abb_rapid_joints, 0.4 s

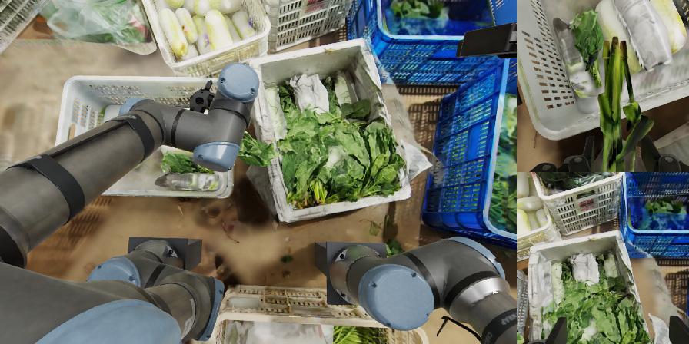R joints -72 -54 -112 -77 83 15, 382 -324 792, 47 2 -88, 2 -100 -1, 87. L joints -104 -101 -130 -46 101 -84, 364 98 380, -7 21 -97, 93 -34 -14, 45. Camera 150 -14 1129, 16 2 -99, 2 -100 -1
T_ROB_R: MoveAbsJ [-71.7,-54.5,-111.6,-76.6,82.5,15.3], vmax, fine, tool0;
T_ROB_R: g_MoveTo 87.4;
T_ROB_L: MoveAbsJ [-103.6,-101.1,-130.0,-46.0,100.8,-84.0], vmax, fine, tool0;
T_ROB_L: g_MoveTo 45.0;

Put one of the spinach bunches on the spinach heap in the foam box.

T_ROB_L: MoveAbsJ [-121.1,-109.2,-118.8,-46.7,99.9,-82.4], vmax, fine, tool0;
T_ROB_L: g_MoveTo 44.6;
